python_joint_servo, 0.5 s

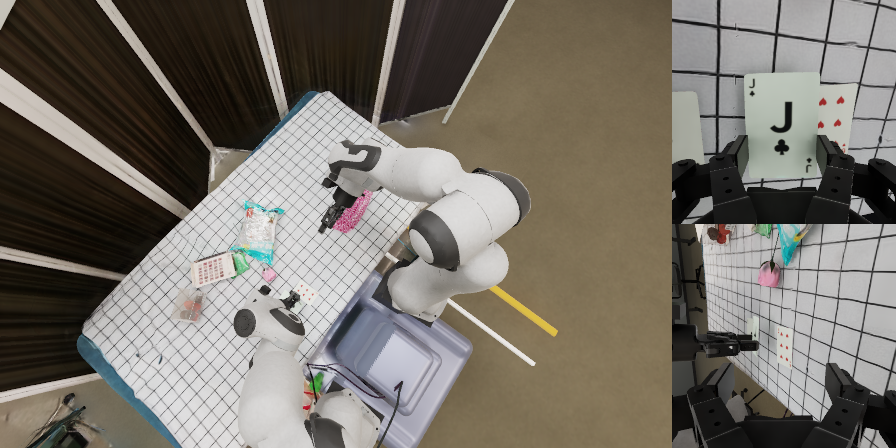R joints -16 -4 -12 -153 52 110 -105, 347 -246 157, 7 82 -57, -4 -57 -82, 71. L joints 20 5 -52 -159 -36 160 -39, 313 34 54, -11 -25 -96, -5 -97 25, 52. Camera 161 -18 1190, 15 -24 -96, -85 -53 0
right.servo_j([-0.285, -0.067, -0.204, -2.674, 0.913, 1.915, -1.838])
right.gripper.move(0.071)
left.servo_j([0.356, 0.080, -0.907, -2.768, -0.634, 2.787, -0.673])
left.gripper.move(0.052)

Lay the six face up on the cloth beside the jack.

right.servo_j([-0.286, -0.063, -0.205, -2.671, 0.913, 1.915, -1.842])
left.servo_j([0.106, 0.098, -0.635, -2.846, 0.249, 2.923, -1.478])
left.gripper.move(0.042)
